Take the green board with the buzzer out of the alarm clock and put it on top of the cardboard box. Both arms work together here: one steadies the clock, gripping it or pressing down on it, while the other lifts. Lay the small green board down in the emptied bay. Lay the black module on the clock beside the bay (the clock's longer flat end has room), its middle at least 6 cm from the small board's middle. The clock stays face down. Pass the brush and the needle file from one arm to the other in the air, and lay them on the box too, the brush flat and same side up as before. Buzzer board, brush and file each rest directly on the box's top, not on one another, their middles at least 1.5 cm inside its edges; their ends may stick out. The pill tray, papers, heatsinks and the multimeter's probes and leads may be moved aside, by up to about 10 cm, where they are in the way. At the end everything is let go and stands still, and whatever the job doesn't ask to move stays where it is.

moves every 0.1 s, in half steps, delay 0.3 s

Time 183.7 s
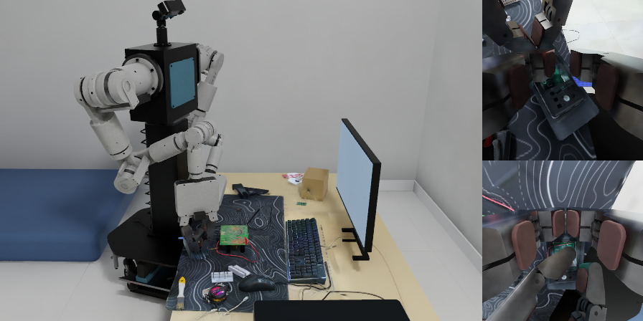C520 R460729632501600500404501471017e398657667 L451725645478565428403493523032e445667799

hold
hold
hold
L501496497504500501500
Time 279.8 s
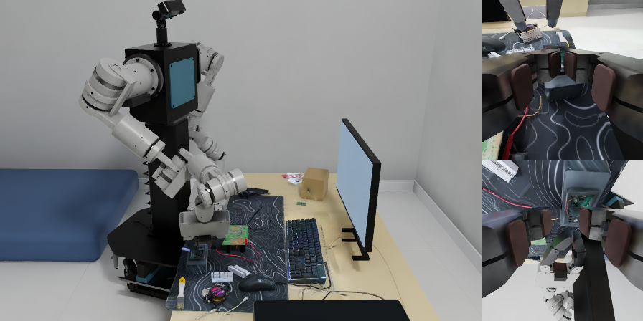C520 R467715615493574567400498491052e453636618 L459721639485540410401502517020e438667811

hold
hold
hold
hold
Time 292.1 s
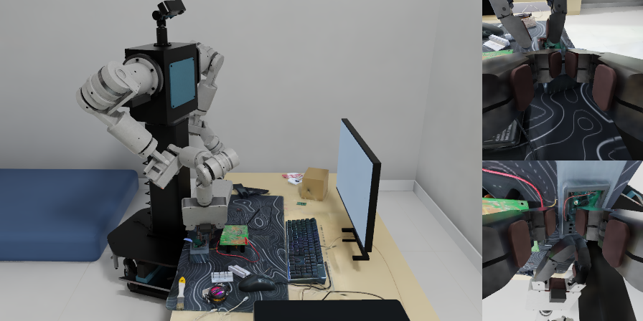C520 R465726643494583555400498492040e437645655 L458726660481539410402502521020e444668832

hold
R499500504503502501500
R501502508503504501500
R503506508
R500508506
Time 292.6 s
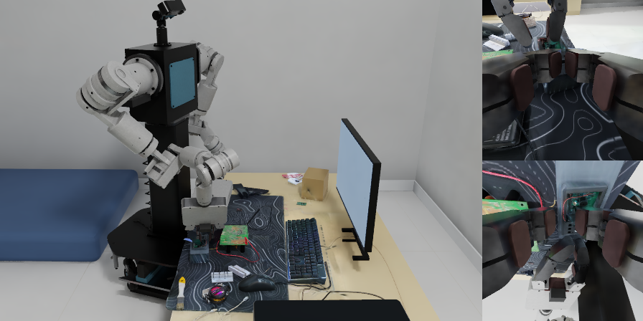C520 R465726643494583555400498492040e438644655 L458726660481539410402502521020e444668832

R499508503
R500508500
R500506500
hold
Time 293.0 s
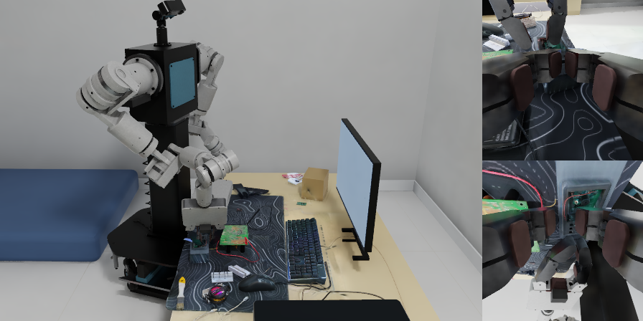C520 R465727644495583556400498494040e438644655 L458726660481539410402502521020e444668832

R499498498
R499498496
R499498496
R501498496
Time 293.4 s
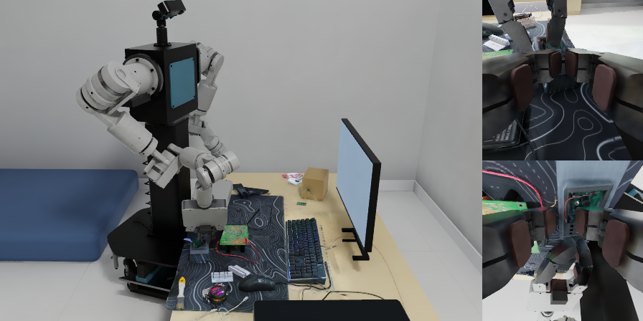C520 R466728644495583556400498494040e438644655 L458726660481539410402502521020e444668832

R501496496
R501496496
hold
hold
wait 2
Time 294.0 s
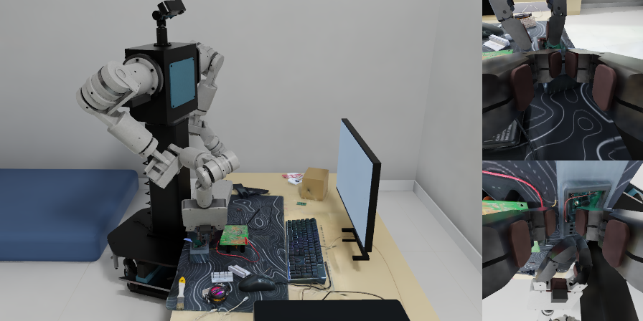C520 R466727644495583556400498494040e438644654 L458726660481539410402502521020e444668832

R499500498
R501498497
R501498497
R501496496
R499496496
R501498497
hold
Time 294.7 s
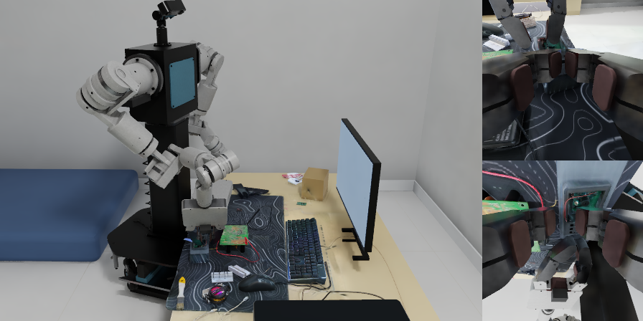C520 R466726644495582556400498494040e438644654 L458726660481539410402502521020e444668832

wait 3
R499498498
R499498496
R499498496502500499500
R501498497504500501500
R501498497
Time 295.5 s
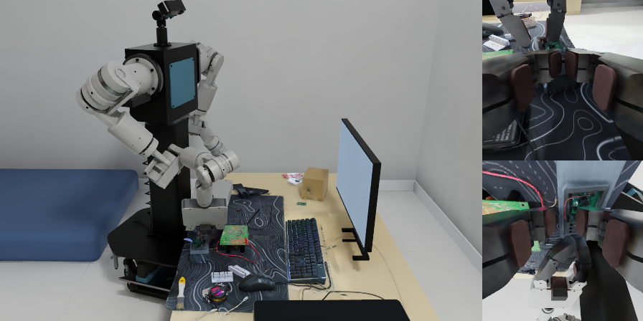C520 R466726643495582556400498494040e439644653 L458726660481539410402502521020e444668832

R501498496504500499500
hold
Re507494502
Re508492504
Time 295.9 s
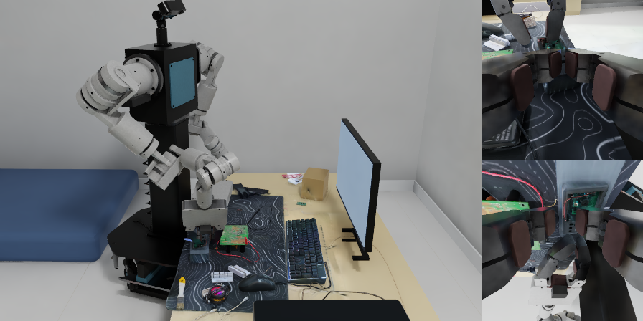C520 R466725643494581558400498494040e440644652 L458726660481539410402502521020e444668832

hold
hold
hold
R500498500
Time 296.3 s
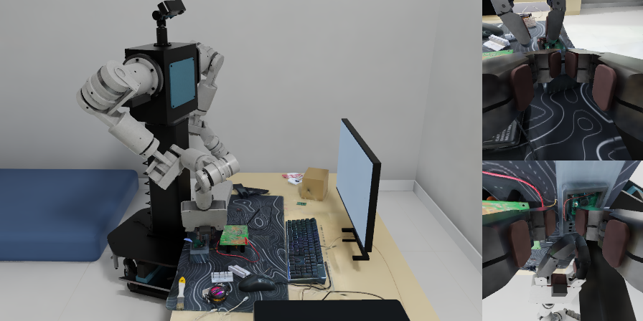C520 R466725643495580559400498494040e441644651 L458726660481539410402502521020e444668832

R501498497
hold
R499498498
R499498496
R501498496
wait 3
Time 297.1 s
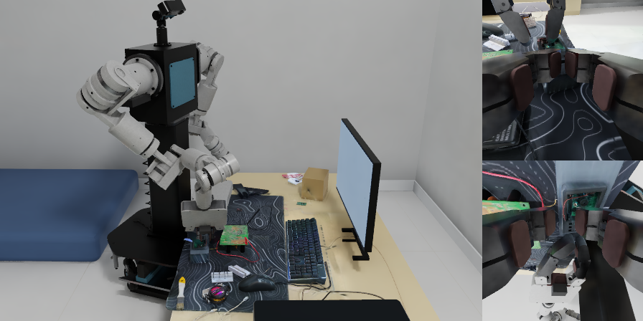C520 R466725642495580559400498494040e441644651 L458726660481539410402502521020e444668832

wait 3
R501498497501500502500
R501498496
R501498496502500499500
hold
hold
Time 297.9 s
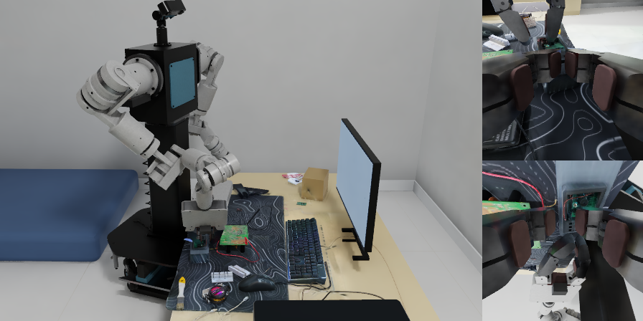C520 R466724642494580560400497494040e441644650 L458726660481539410402502521020e444668832

hold
hold
hold
R499500498502500499500
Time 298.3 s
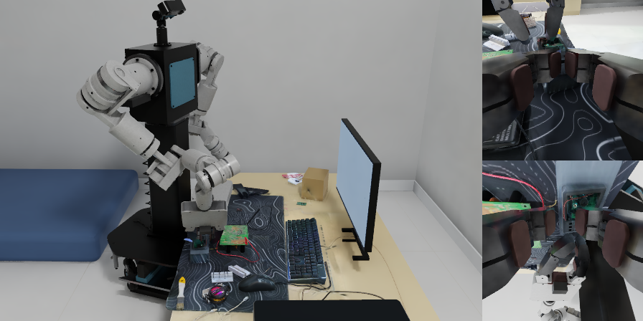C520 R466724641495580560400498494040e442644649 L458726660481539410402502521020e444668832

hold
R499500498504500501500
R499500498507500502500
R501500496506500500500
R501498497506500500500
R499498498e514490487
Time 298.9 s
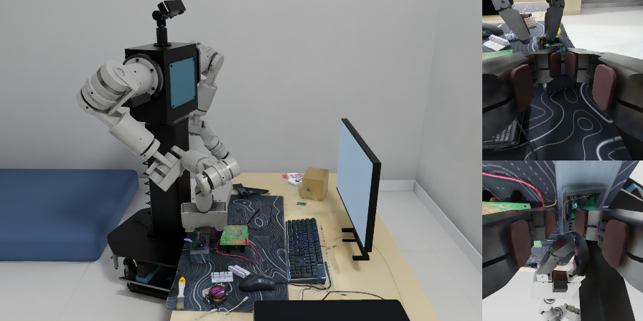C520 R466724641494578562400498494040e442644647 L458726660481539410402502521020e444668832

R501500496504500501500e515490488
R502498499506500500500
R501498497506500500500
R501500497506500500500
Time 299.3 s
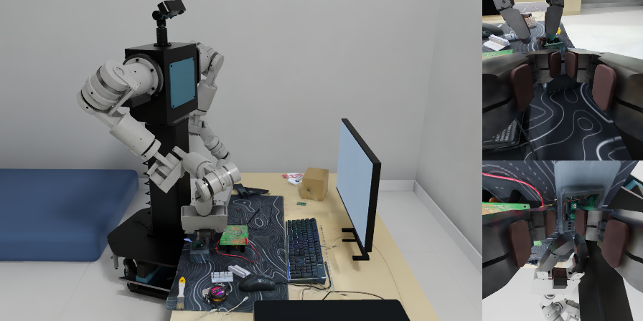C520 R466724641494575565400497494040e444643644 L458726660481539410402502521020e444668832

R501500497506500500500
R499500498504498501500
R499500498504498501500
R501498497506500500500e514490485
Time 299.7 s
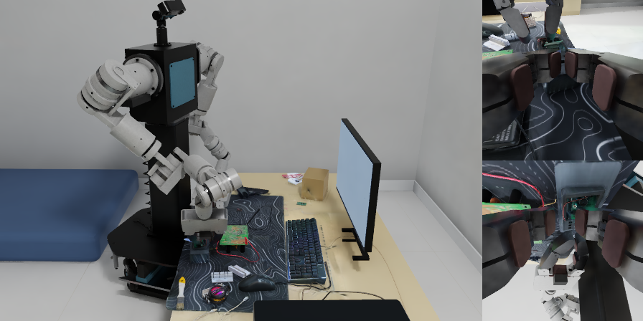C520 R466724640494572569400497494040e445643640 L458726660481539410402502521020e444668832

R501498496506500500500e516490484
hold
R499500498504500501500
hold
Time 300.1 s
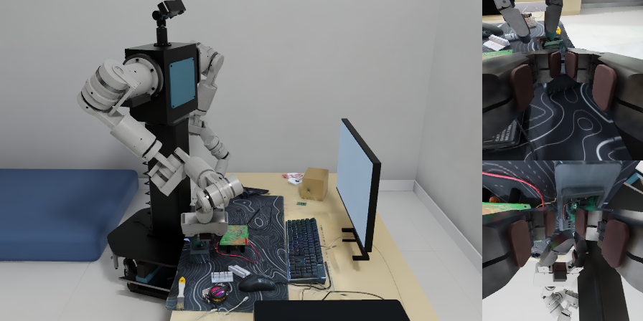C520 R466724640493570572400497493040e447642637 L458726660481539410402502521020e444668832

hold
hold
hold
hold
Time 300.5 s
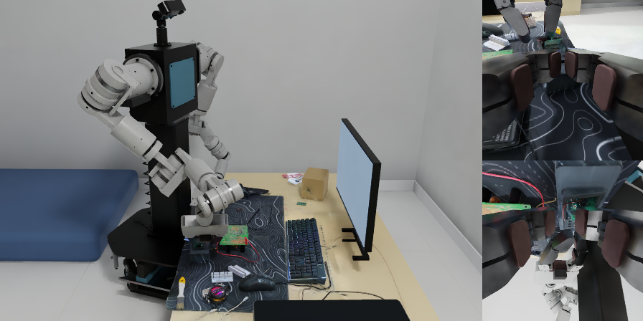C520 R466724640493568573400497493040e448642634 L458726660481539410402502521020e444668832

R500500500502500499500
R500498500506500500500
R501498497509500501500
R501500496507500502500
R501500497506500500500
R499500498508502499500
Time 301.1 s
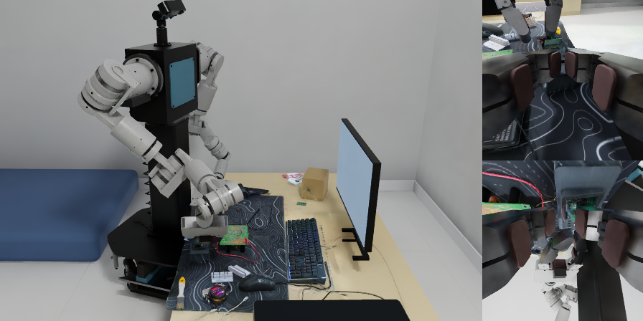C520 R466724639493566575400497493040e448642632 L458726660481539410402502521020e444668832

R499500498509502501500e512488475
R501498497507500502500e517484475
R504496499508500499500
R501498497508500499500
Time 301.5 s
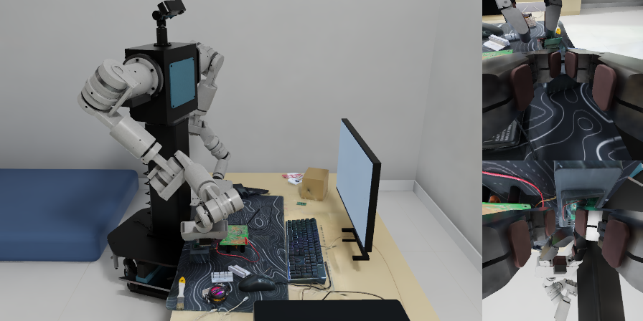C520 R466724639493562578400497493039e448642627 L458726660481539410402502521020e444668832

hold
hold
hold
hold
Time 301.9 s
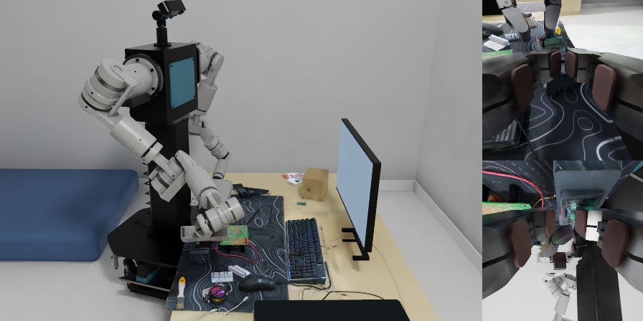C520 R466723639493558581400497493040e449640623 L458726660481539410402502521020e444668832

R500500500503500501500
R501500497507500502500
R501500497507500502500
R501500497506500500500
R499500498506500500500
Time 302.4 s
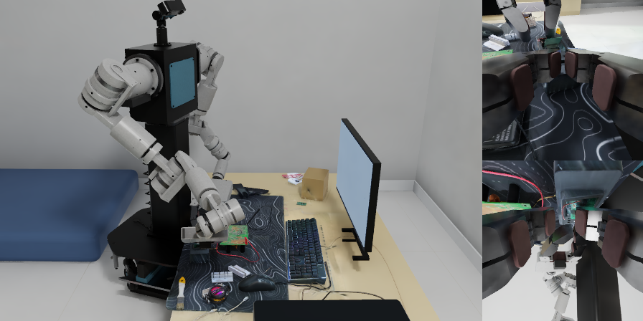C520 R466723639492556582400497493040e449640621 L458726660481539410402502521020e444668832

R499500498506500500500e507488472
R501500497507500502500e509486471
R504498499508500499500
R501498497508500499500
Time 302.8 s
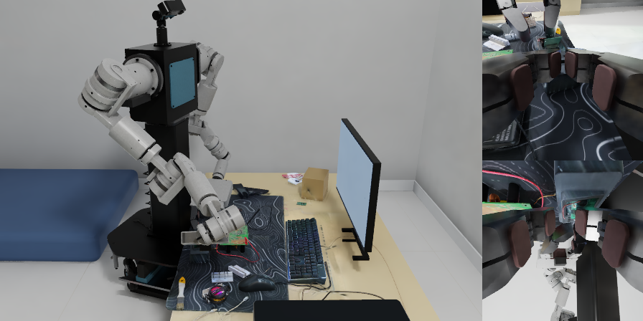C520 R466723638492552585400497493039e449640616 L458726660481539410402502521020e444668832

R499500498507500502500
hold
hold
hold
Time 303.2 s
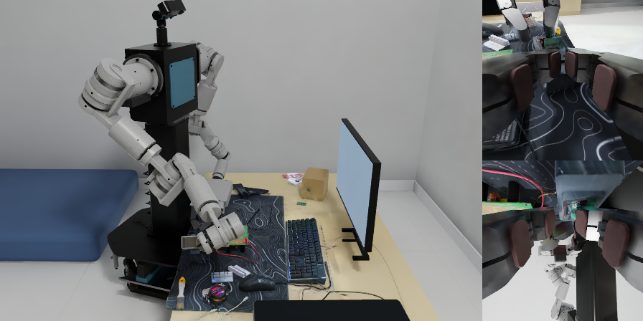C520 R466723638492548588400496492040e449639611 L458726660481539410402502521020e444668832

hold
R499500498
R501500497
R501500497
hold
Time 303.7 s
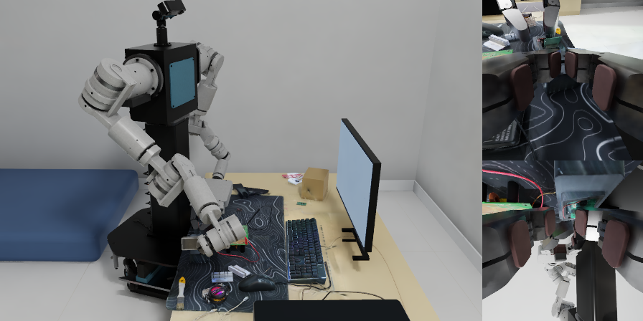C520 R466723638491547588400496492040e449639609 L458726660481539410402502521020e444668832

hold
hold
hold
hold
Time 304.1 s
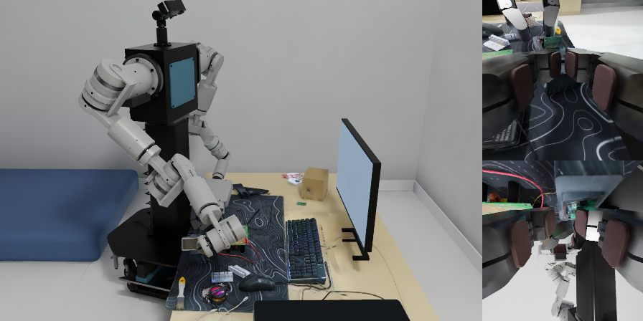C520 R466723638491546588400496492040e449638608 L458726660481539410402503521020e444668832

hold
L501496502
L501492502
L500488500
L500486500
L500482500
L500478500
L499478492494496500500
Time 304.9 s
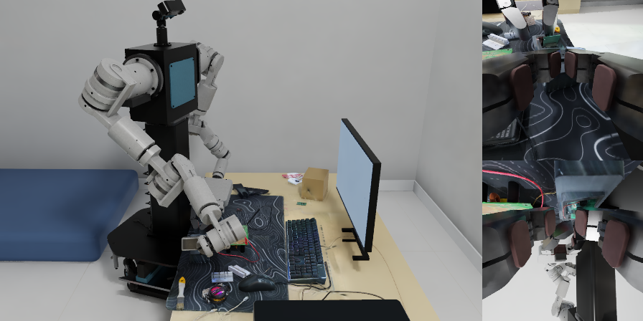C520 R466723638491546588400496492040e449638608 L458726661481540410402502522020e443667832

L501482485485492501500
L498490477478486503514
L499498473474482505514
L496504472474480505515
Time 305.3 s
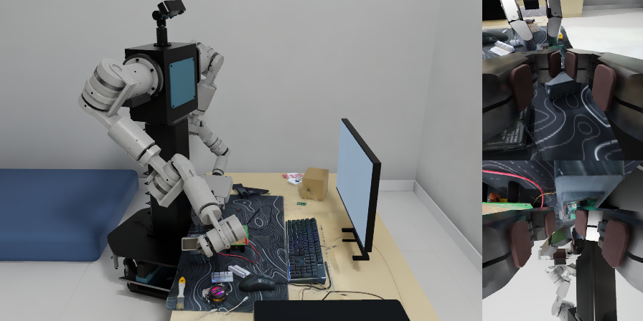C520 R466723638491546588400496492040e449638608 L459721659483537409402503519020e442667833

L498506471473480503510e433496447
L502512480479484501508e351490414
L512484475473480507500e341482403
L519478483479482507500e405484434
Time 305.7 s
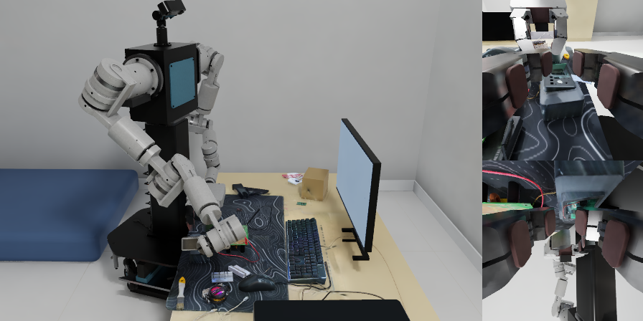C520 R466723638491546588400496492040e449638608 L457719653493520402400504508044e448667835

L517492494494490506500
hold
hold
hold
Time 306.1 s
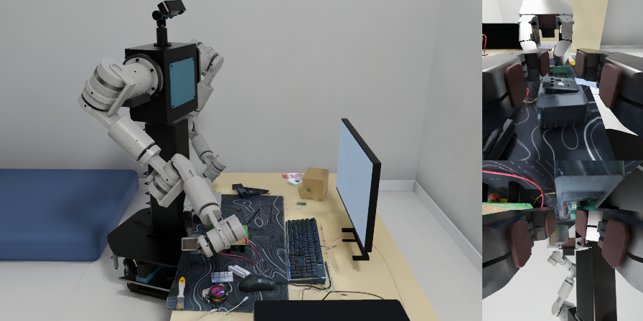C520 R466723638491546588400496492040e449638608 L458719650501508400400503499049e431666823

hold
hold
hold
hold
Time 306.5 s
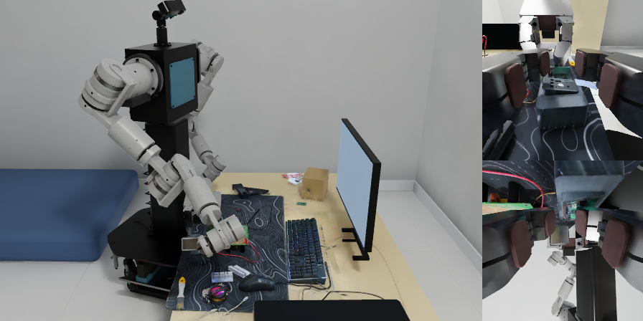C520 R466723638491546588400496492040e449638608 L458719650501508400400503499050e430666823

hold
hold
hold
hold
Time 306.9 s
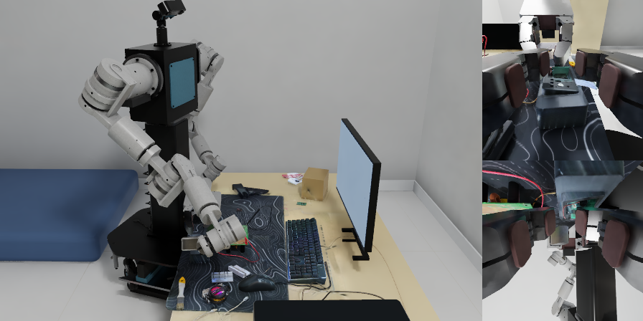C520 R466723638491546588400496492040e449638608 L458719650501508400400502499049e430666823

hold
hold
hold
hold
